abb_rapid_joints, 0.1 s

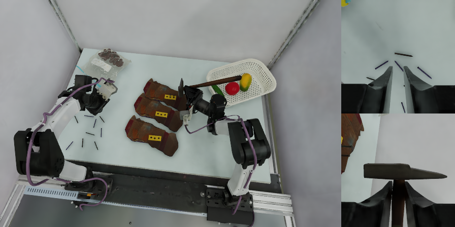R joints 16 111 48 56 -44 -94, 451 -76 164, 49 87 -9, 5 7 100, 20. L joints 3 87 59 -36 9 42, 335 327 110, 45 -13 -88, -61 -77 -20, 18. Camera -91 -43 955, 46 3 -89, 10 -99 2
T_ROB_R: MoveAbsJ [16.0,111.2,48.0,55.8,-44.0,-94.3], vmax, fine, tool0;
T_ROB_R: g_MoveTo 19.7;
T_ROB_L: MoveAbsJ [3.4,86.5,59.4,-36.4,9.0,42.4], vmax, fine, tool0;
T_ROB_L: g_MoveTo 17.8;

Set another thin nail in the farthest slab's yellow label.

T_ROB_R: g_MoveTo 0.0;
T_ROB_L: MoveAbsJ [10.3,83.4,56.6,-46.9,-1.1,43.4], vmax, fine, tool0;
T_ROB_L: g_MoveTo 18.2;
